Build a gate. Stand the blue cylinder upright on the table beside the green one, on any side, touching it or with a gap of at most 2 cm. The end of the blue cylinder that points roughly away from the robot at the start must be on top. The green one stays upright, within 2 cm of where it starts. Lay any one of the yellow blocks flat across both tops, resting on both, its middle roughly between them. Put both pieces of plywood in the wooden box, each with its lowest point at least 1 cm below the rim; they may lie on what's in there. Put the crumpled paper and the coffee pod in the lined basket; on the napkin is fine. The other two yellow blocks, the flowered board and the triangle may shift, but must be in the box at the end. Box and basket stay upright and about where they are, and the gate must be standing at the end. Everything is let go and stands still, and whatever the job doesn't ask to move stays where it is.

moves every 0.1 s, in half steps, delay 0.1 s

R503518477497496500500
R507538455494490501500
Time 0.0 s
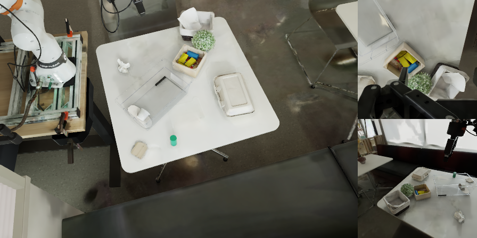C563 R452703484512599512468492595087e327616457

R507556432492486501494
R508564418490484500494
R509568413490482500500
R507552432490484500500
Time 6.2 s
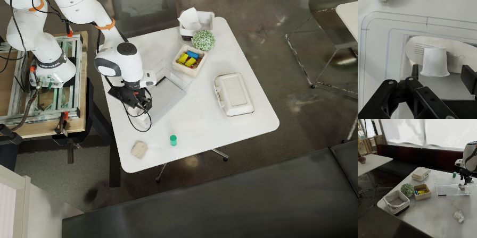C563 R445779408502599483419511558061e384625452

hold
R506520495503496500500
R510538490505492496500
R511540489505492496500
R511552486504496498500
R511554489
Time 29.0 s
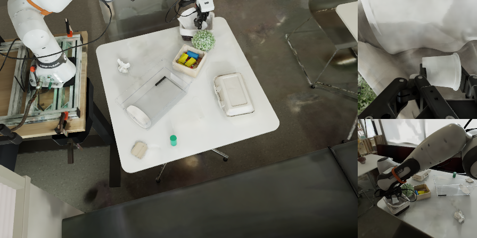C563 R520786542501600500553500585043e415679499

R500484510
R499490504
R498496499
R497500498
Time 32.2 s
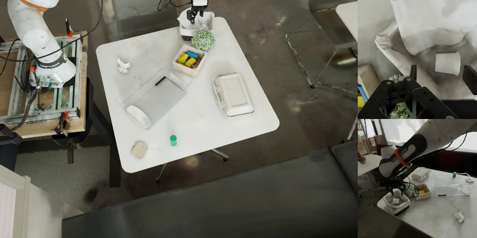C563 R510771535498600506571497571065e407657495

R379496431506528499500
R397494443504522498500
R397494443504520498508
R397494440505522496508
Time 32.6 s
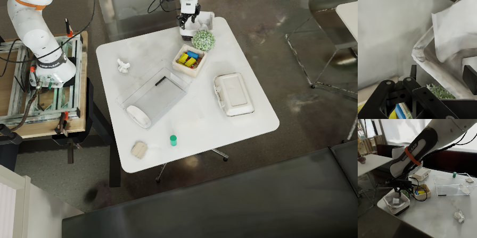C563 R498772528497600508578497563067e402646492

R392498437505524496506
R406496445504520495500
R403494443502520497500
R400494443504522495500
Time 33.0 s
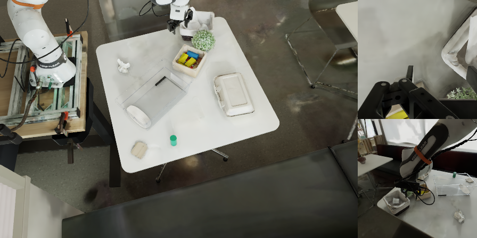C563 R488774521497599511584496555074e397640488

R394496438505524496500
R408494446504520495500
R406494442502520497514
R404494441504522498514
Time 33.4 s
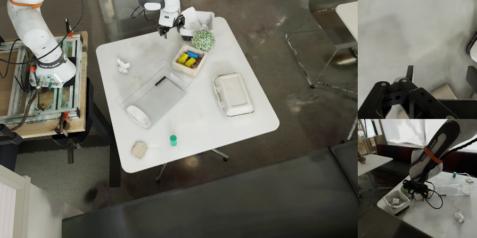C563 R477775515498599513588496546076e392634485

R398496436504524498511
R410494443504520498500
R408494439504520498500
R406494438505520496500
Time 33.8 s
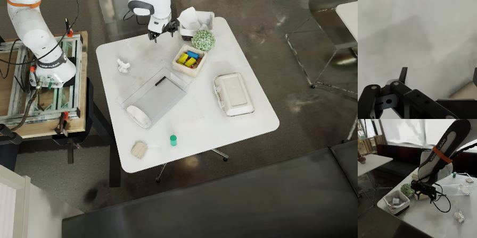C563 R467777509497599515593497537088e388630482

R399496435505522496500
R410496443505516496500
R407496443505514496500
R406496442505516496500
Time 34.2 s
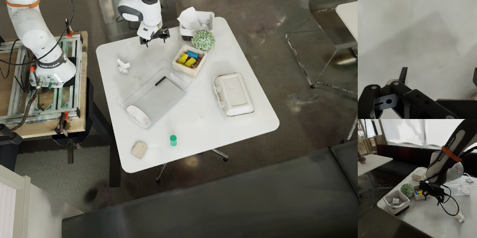C563 R457779502497598518596498526088e384627479

R398496436504518498500
R411494441502514497500
R408494439502514497500
R405494439504514495500
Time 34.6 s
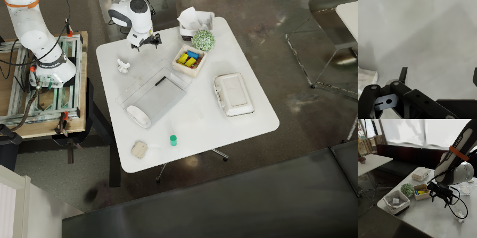C563 R446780496497598521599499517088e381624476

R396498435502516497500
R410496440501514496500
R408496439500514497500
R410494443499512494500
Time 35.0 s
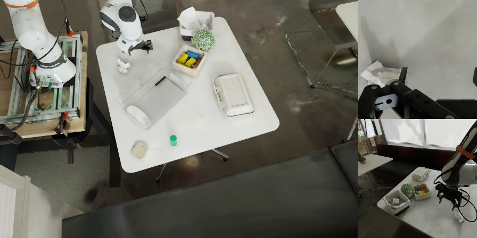C563 R436782490497597525600501508087e377622473

R413496443498512496500
R427494451496508495500
R434492454496506495500
R440492456496504495500
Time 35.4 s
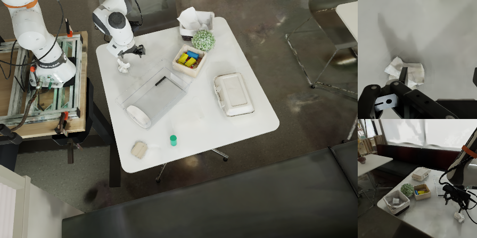C563 R427783487498596527600501501087e375621472

R443492459496504495500
R451492459495502496500
R454492462494502495500
R457494464494502495500
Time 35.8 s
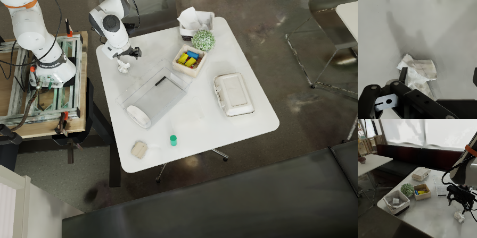C563 R423783485499596528600502498087e373620471

R459494465494502495500
R459494465494502495500
R461494465494500495500
R462492471494500495500
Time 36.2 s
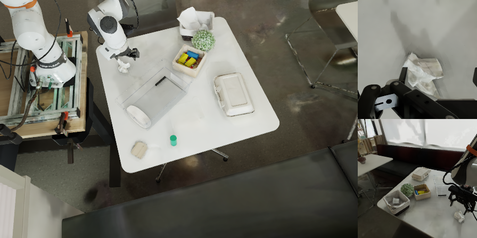C563 R422783484499596529600502496087e373620470

R464492475494498495500
R466492476494498495500
R470492474494498495500
R471492472492498497500
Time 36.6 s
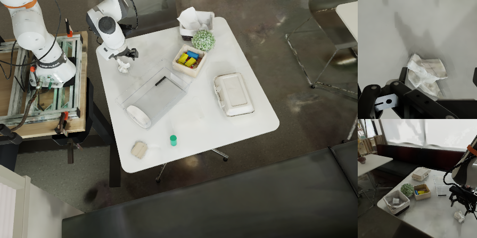C563 R420783485499596529600502496087e372620470

R472492471491498495500
R472492471491498495500
R472492471491498495500
R473492476494498498500
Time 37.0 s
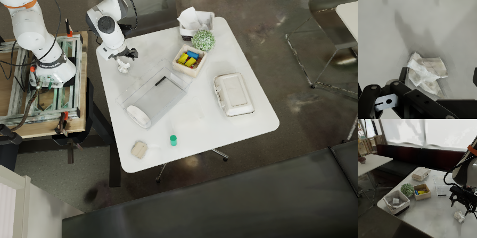C563 R420783483500596528600501496087e372619470

R479494484
R487496490
R496498495
hold
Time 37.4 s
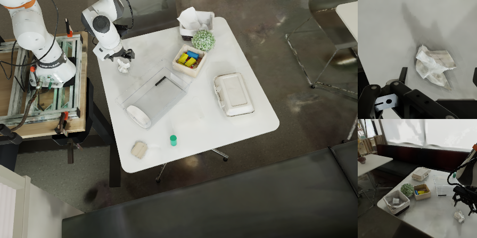C563 R416782481501597526600500496087e368618469

R503504500
R503504500
R503504500
R503504500
R503504500
R503504500
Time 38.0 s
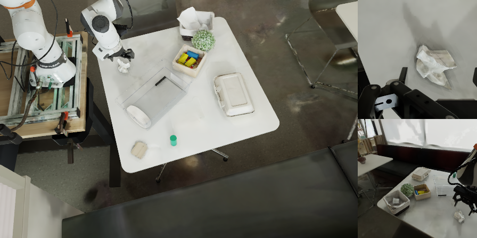C563 R416782481501597526600500497087e368618469

R503504500
R503504500
R503514500500494500500
R502524501500486500500
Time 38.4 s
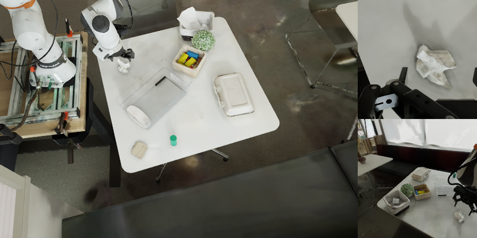C563 R416782481501597526600500498087e369618469

R502530501500482500500
R502534501500480500500
R504540501502486501500
R507542501503492500500
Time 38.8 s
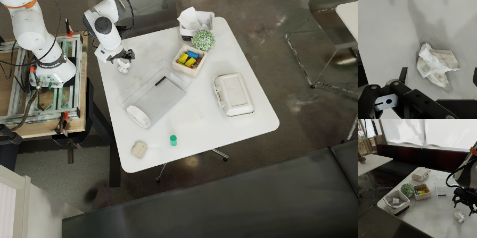C563 R416785480498597525600500508087e374620471

R506538502
R505536504
R505532506
R505528509
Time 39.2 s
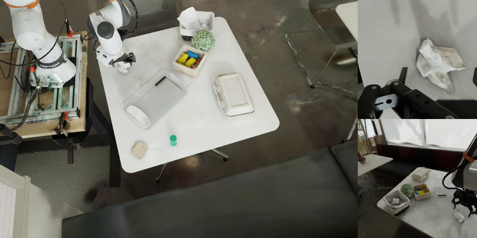C563 R416790479497597525600500509087e380623473

R505522509
R503520510
R503520510
R503518510
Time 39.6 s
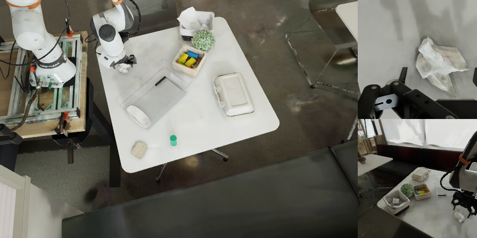C563 R417793479497597525600501510087e384626474

R503516510
R503512510
R501508511
R501504511
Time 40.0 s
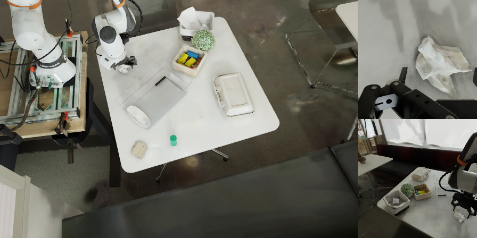C563 R417795479497597525600501510087e386627474

R501502511
R501500511501502498460
R501500511501502498460
R501500508501502498460
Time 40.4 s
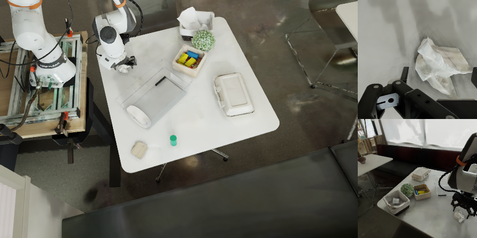C563 R417795480497597525600500509074e386627475

R499500504501500498460
R500500500500500500460
R500500497500500500460
R500500497500500500460
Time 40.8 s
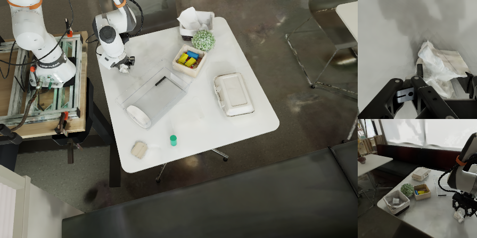C563 R417795480498597526600500509051e386627475

R498500499500500500460
R500500500500500500460
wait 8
R498480496
R498458493
R508442499
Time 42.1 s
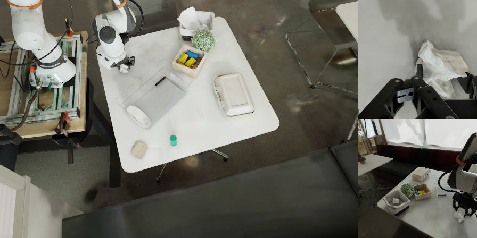C563 R417795480498597526600500510051e385626474

R516426502500500497490
R537428518499498492490
R551434529499496489490
R563444536499494489490
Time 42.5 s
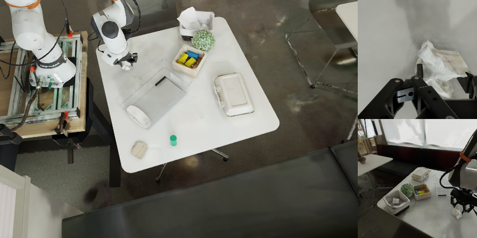C563 R424787482500597525599497512051e380623472

R546460528498496493490
R554468532496498492490
R561472535496498492490
R574470545495496491490
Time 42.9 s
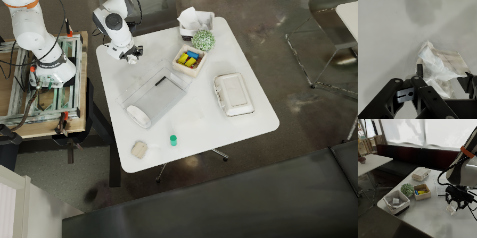C563 R432783486504597525599493515051e376622472

R562476538496498492490
R565478540496498492490
R567482541495498494490
R576482546493496492490
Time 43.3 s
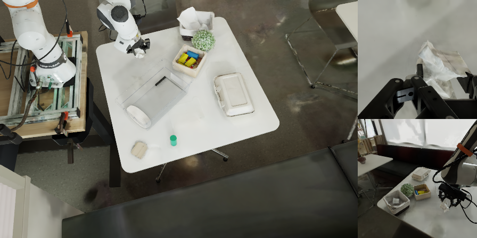C563 R440779492507596525598488517051e376622473

R562488538494498495490
R565488540495498494490
R568488540495498494490
R579484546493496492490
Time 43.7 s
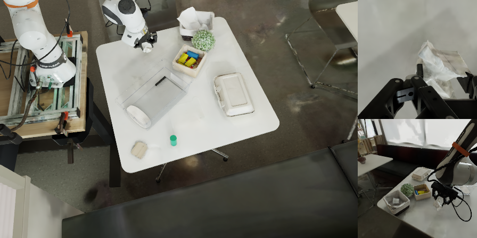C563 R450776499510596525597485520051e378623475

R565488537495498494490
R567488541495498494490
R568488543495498494490
R579484548493496492490
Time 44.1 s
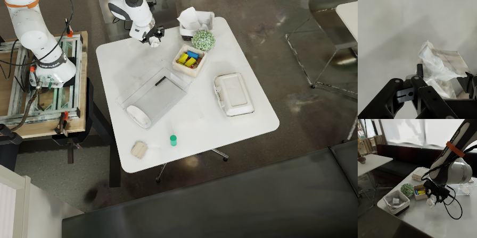C563 R461774506514596524595480523051e381625478

R563488539495498494490
R564488545495498494490
R567486547493498492490
R575482553493496492490
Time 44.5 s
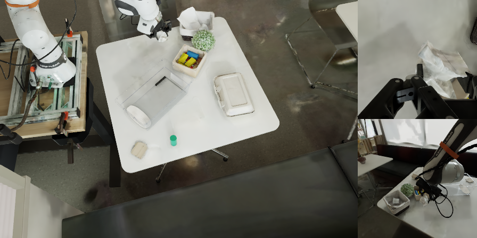C563 R470771512517596523594477526050e383627481

R558486542495498494490
R560488544495498494490
R563486546495498494490
R574482552493496492490
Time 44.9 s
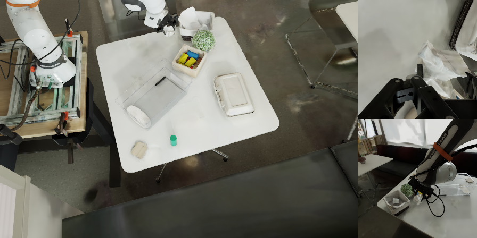C563 R478769518521595522592473529050e385629484

R582480558493496492490
R585482560493496492490
R585484560493496492490
R563490543494496495490
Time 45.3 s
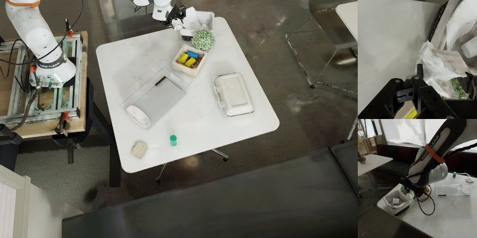C563 R491765527527594521589467532050e388633489

R565494543494496495490
R570496544492496494490
R579494551491494493490
R565496543492496494490
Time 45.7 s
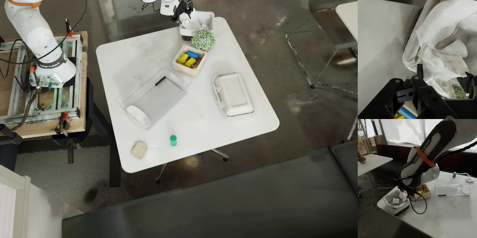C563 R500764533531593520586464536050e392638493

R569506545492496494490
R571518545492496494490
R570520544492496494490
R563536536492496494490
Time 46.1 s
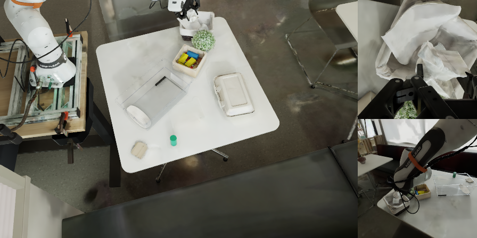C563 R510765539535592520583460539050e396644497

R552546528494496495490
R543548520492498497490
R533544513495498496490
R527536508
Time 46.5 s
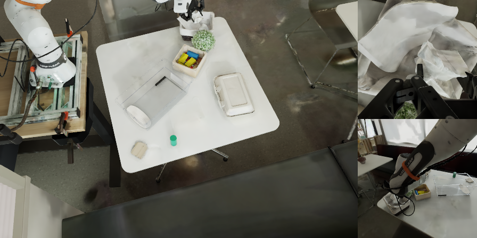C563 R515773542535592519582460542050e400651501

R522526504
R516514505
R514510508
R510508510
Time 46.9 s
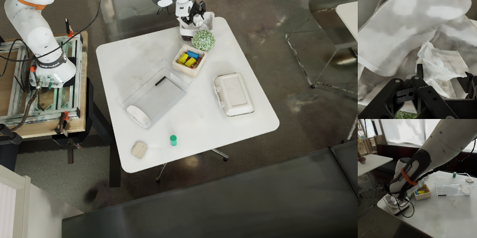C563 R516778541536592518582460542050e403655502

R508506509
R507506508
R507506508
R501502508
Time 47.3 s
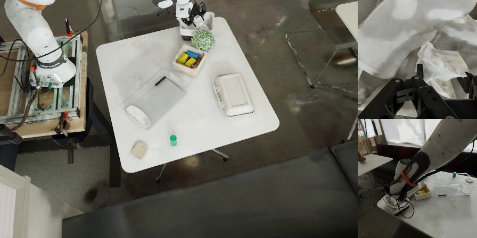C563 R516779541536592518582460542050e403657502

R498498509
R498496509
R498496509
R498496509
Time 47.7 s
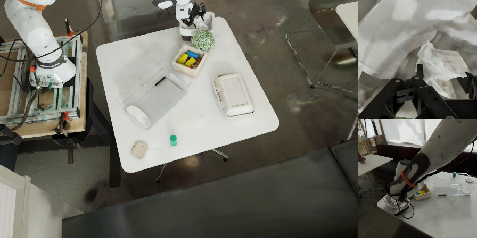C563 R516780542536591518581460542050e403657502

R499494507
R498496506
R498496503
R499496502
hold
